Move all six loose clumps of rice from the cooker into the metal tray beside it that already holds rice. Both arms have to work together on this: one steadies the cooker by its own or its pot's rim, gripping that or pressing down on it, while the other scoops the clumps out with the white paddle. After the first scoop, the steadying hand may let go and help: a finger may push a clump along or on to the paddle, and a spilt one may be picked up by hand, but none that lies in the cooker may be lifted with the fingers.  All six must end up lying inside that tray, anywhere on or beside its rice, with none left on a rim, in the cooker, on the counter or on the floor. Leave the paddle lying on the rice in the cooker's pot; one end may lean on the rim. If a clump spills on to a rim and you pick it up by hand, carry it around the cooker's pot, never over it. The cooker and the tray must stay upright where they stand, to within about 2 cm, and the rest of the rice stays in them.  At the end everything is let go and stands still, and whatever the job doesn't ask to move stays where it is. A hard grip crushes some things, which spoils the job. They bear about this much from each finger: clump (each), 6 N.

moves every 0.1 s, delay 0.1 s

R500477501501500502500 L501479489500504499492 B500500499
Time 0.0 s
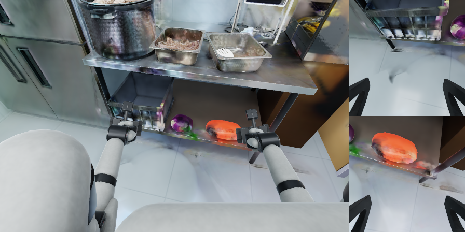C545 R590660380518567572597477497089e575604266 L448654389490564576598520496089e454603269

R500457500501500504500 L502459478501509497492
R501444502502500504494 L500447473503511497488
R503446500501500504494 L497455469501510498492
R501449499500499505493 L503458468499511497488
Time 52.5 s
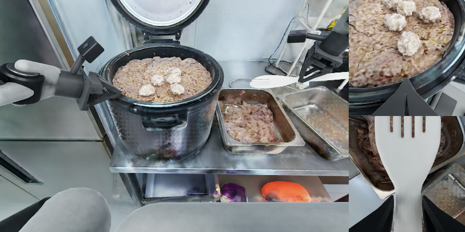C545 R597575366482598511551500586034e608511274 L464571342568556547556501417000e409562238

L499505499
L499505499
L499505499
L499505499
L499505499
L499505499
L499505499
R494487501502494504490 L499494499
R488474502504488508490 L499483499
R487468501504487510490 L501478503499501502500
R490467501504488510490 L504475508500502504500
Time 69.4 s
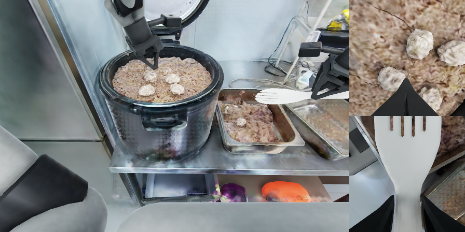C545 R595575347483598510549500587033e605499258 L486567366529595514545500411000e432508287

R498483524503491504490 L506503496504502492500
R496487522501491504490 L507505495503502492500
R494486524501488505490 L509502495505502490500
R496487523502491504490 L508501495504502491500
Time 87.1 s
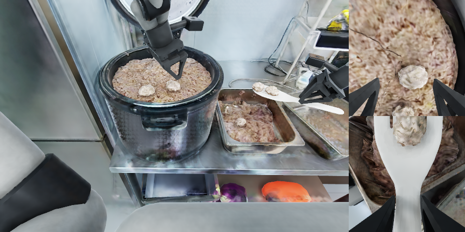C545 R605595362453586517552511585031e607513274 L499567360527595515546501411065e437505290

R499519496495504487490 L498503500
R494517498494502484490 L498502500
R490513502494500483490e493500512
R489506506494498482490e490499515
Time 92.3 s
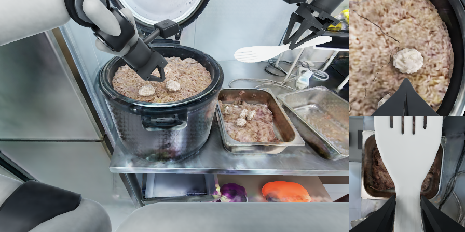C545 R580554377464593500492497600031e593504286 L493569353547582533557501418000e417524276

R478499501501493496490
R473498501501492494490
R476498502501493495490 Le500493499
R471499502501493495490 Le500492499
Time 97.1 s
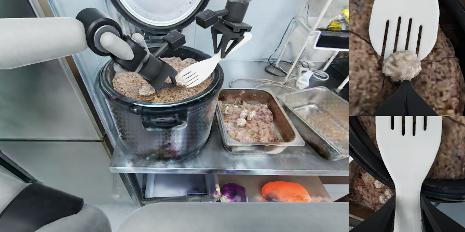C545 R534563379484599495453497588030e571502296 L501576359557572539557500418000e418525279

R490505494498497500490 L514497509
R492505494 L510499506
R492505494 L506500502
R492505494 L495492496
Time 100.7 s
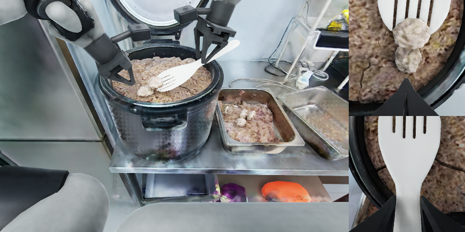C545 R518559365473596490465500594030e572494290 L472569348539590519542501409000e412522267

R503499501
hold
hold
hold
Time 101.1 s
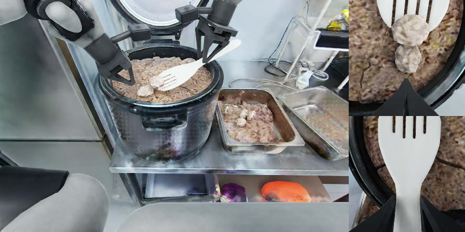C545 R519559365473596491466499594030e573495290 L472569348539590519542501409000e412522267

hold
R502506500499501503490
R504513501498501507490
R506517501497501509490
R504520499496500509490
R501515499497500508490
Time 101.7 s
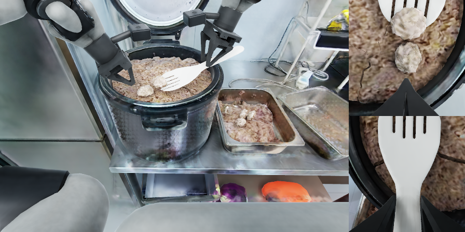C545 R522563366466594489468499595030e576497290 L472569348539590519542501409000e412522267

R500512499498500507490
R498509500499500505490
R497507500499499504490
R496506499500499504490
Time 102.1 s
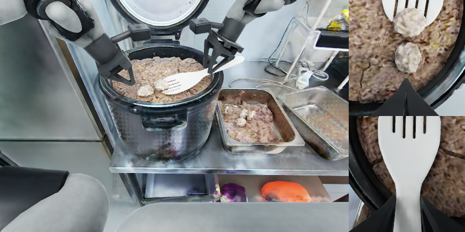C545 R523568366460591487469500595030e579501292 L472569348539590519542501409000e412522267

R496506499500499504490
R498505500499499504490
R497507499499499505490
R496505499499499503490
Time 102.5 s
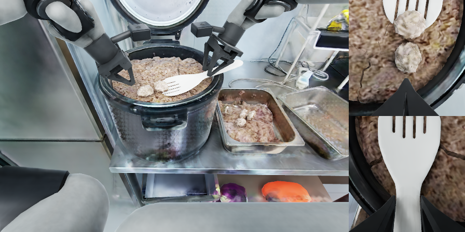C545 R523571366457589486469500595030e580502292 L472569348539590519542501409000e412522267

R497502499
R497501499500499501504
R497502499
R497502499
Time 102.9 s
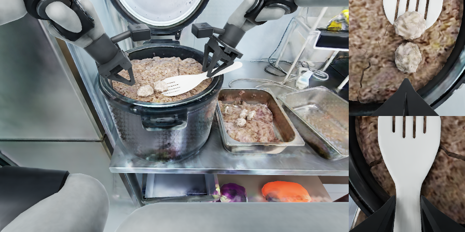C545 R523571366456589486469499595030e580503292 L472569348539590519542501409000e412522267

R497501499
R498501499
R498501500500500501516
R499501500500500501516
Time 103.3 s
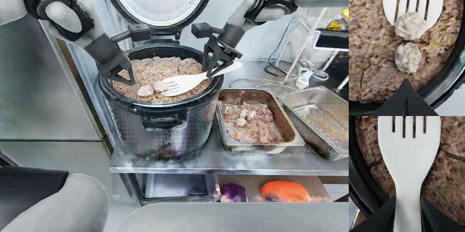C545 R523571366455588486468499595032e580503293 L472569348539590519542501409000e412522267

R499499500500500500511
R499497500
R500498500
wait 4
R500502501
R501505501
R501504500
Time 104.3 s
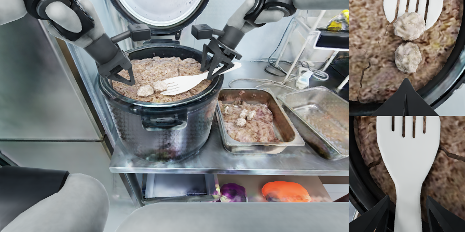C545 R523572366455588486468499595044e580504293 L472569348539590519542501409000e412522267

R500503499
R500503499
R500503499
R500502499
R500502499
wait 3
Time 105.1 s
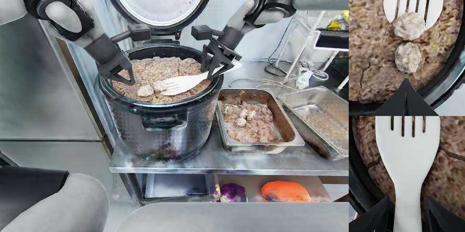C545 R523572366455588486469499595044e580504293 L472569348539590519542501409000e412522267

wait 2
R500501500498501499500
R500501500495501499500
R500502499493502498500
R501502499493503498500
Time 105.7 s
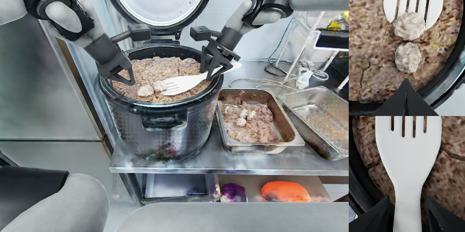C545 R522573366456588483469502595044e579504294 L472569348539590519542501409000e412522267

R500501499495502499500
hold
R501500498498501500479
R501499499499501500479
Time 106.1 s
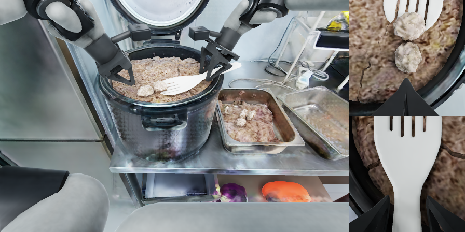C545 R522574366457588481470506595040e578505295 L472569348539590519542501409000e412522267

R501498499499501500488
R501499499499500500488
R500499499499500500488
hold
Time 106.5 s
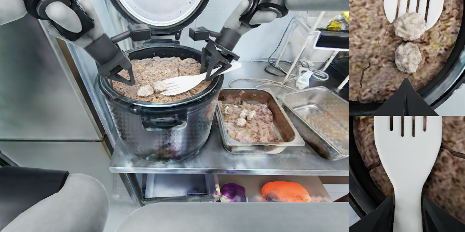C545 R522574366457588480470507595036e578504295 L472569348539590519542501409000e412522267

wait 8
R498491499504499495490 L499507500498500506500
R496483498509499489490 L499515501495500511500
R494477499513498486490 L500519501495501512500
R491475501513497487490 L499520500495500510500
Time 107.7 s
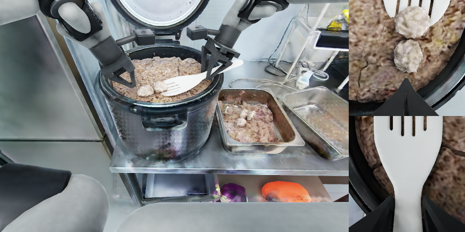C545 R522571365464592484471506596036e576501293 L472572348531594515541501409000e414519270

R494487502509498492490 L498519499497500506500
R497498502506499496490 L499517500
R501503502504500497490 L504511501
R501501502502500498490 L509505502
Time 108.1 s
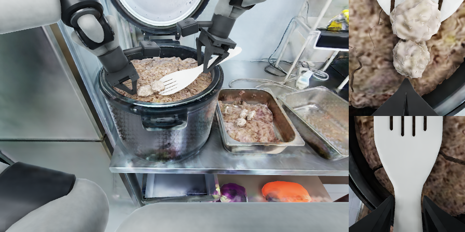C545 R520567364474596492470500595036e573496290 L471578349523596512542502409000e417517274

R499498503 L513501504
R499499503 L514500504
R499499502 L513501504501501497500
R499498502 L513501504502501495500
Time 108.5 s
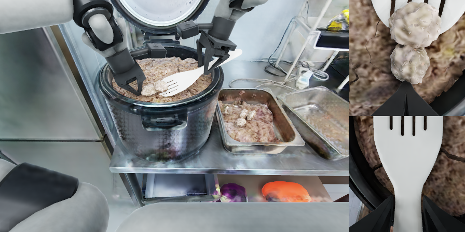C545 R520567364474596492470500595036e573496290 L475579350524596512542501409000e419516276

R499498502 L513500505505500489500
L514498505507500484500
R498499500 L514496504508500481500
R498500499 L515495502508501482500
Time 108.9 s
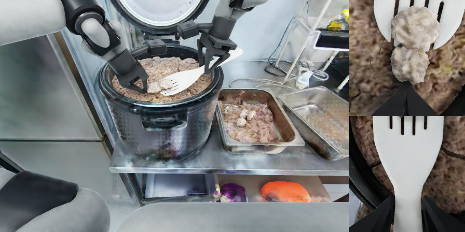C545 R521567365475597493470499595036e573496290 L480578352538590519543501410000e416522274

R498499499 L513497502508501482500
L513498502508501482500
L514498501506500486500
L515498501505500489500
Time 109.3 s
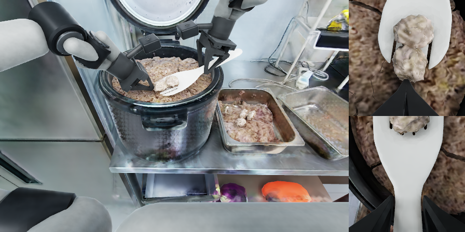C545 R520567365475597494470499595036e573496290 L485577354558576528542501409000e411531268

L517496502503501494500
L516498503e504484509
L512497502e504483509
L507496500
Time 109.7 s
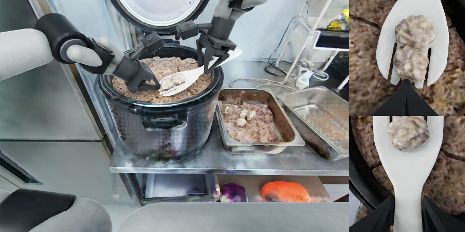C545 R520567365475597493470499595036e573496290 L489577356564571530543500410000e411532269

L499488497
L492482494
R502499499499501506490 L487478493501501501500
R505499498497503511490 L486479494500501503500
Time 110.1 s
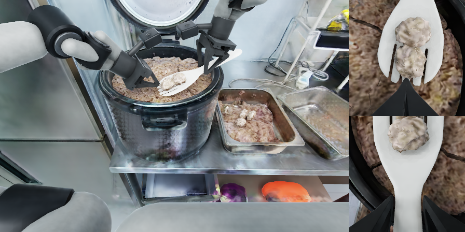C545 R520567365474596493470499595036e574496290 L487573355564571530542500409000e411530267

R508499500498503508490 L493486496
R510496496498507507490 L493485496499500504500
R506489489498510511490 L488483495497500506500
R507492489498510512490 L492484498500500504500
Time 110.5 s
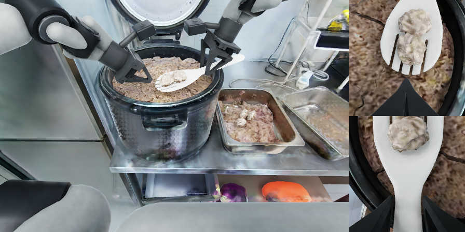C545 R520566362461592492475499597036e579497288 L483568352560575527542499409000e410529265

R511497496499509511490 L497490501
R509502496498507510490 L499498500
R505505494498505511490
R505505494498505511490
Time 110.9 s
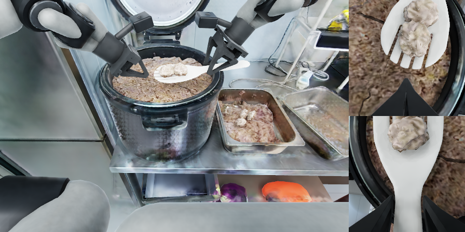C545 R522564359446584495486497599036e586497283 L482564352558576528542501409000e410528265

R506505495498505511490
R505503497499504508490e515509496
R504502499499502503490
R503500501
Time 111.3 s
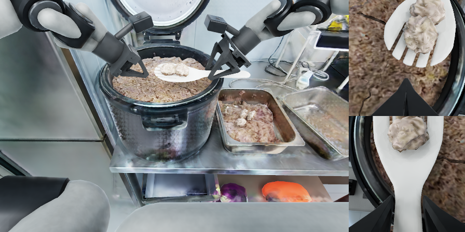C545 R523566357436577496492498600036e591500281 L482564352558576528542501409000e410528265

R503500502
R503500502
R504500502
R503500501
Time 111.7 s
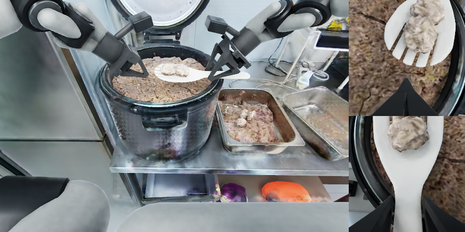C545 R523566357436576496492499600036e592500281 L482564352558576528542501409000e410528265

hold
hold
R516499501500502500490 L493497495502498497518
R531499502500504500490 L485494491503496494518
R538500502500505500490 L481492490504494492514
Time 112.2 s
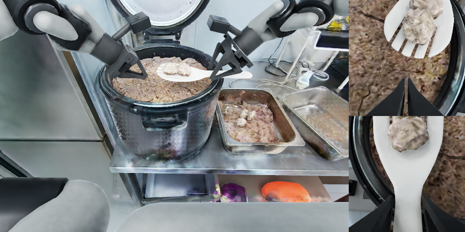C545 R526566357436577498494498600036e593500280 L480564351560574530543502410009e409531262

R537501502500504500490 L481493490504494492521
R537502502500504500490 L481495488503495492519
R536501502500504500490 L481495489503495492510
R537503501500504500490 L481495489503494492520
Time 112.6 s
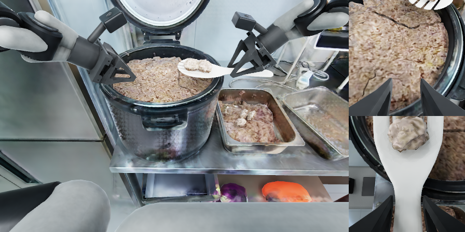C545 R540565359436577503500497600036e597500275 L472560347564566539550503414034e407544252

R538502501500504500490 L481495489503494492519
R537501502499504500490 L482495489503495493511
R537502502499504500490 L489498493502497496500
R536502501500504500490e511507492 L497501497
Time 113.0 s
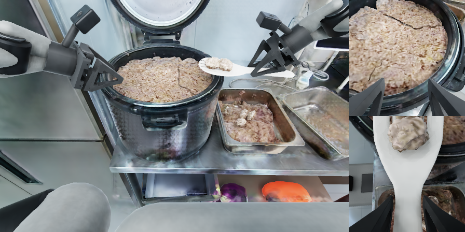C545 R555565360437577507507497600036e600501271 L465558343567557548557502418053e407554244

R535502501500504500490e511507492
R537502501500504500490
R537503500499504500490
R535501501500504500490
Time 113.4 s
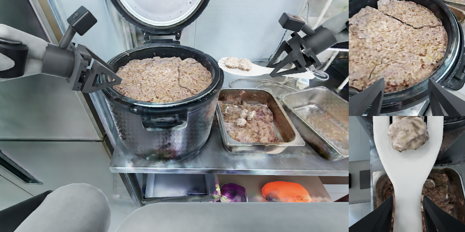C545 R569566361438577510513497599036e604503269 L465558343567557548557502418053e408556242

R535501501500504500490
R535503500500504500490
R531505499500504500490
R530511495500506499490
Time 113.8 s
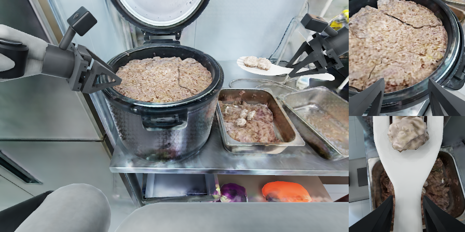C545 R583567362439578515520497598036e606505267 L465558342567557548557502418053e408556242

R529515492500507499490
R524514493500506499490
R522521489500507499490
R520525488500508499490
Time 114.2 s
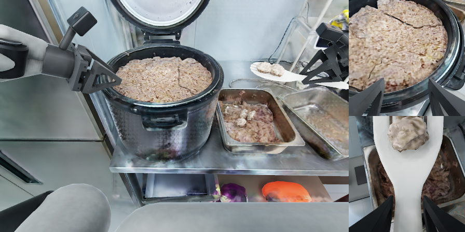C545 R594572360441578520529497596036e607506264 L465558342567557548557502418053e408556242

R518525485499508499490
R513527485500508500490
R510528485500508500490
R512530483500509499490
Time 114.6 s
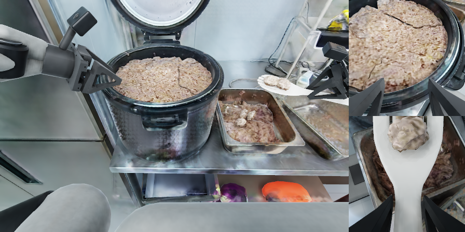C545 R601582354446580526540496592036e609507260 L465558342567557548557502418053e408556242

R507520488500506500490e506505491
R505520489499506499490
R508526487498508496490
R507525486497507496490
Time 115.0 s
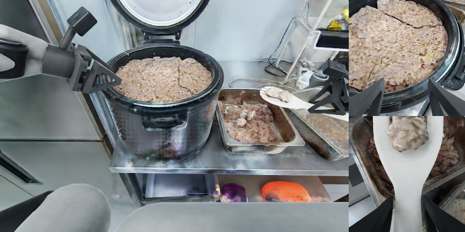C545 R604592350450581531549496587036e611509258 L465558342567557548557502418053e408556242

R505524488494505493490
R502523492493505489490
R494519497492503487490
R489515500491501486490
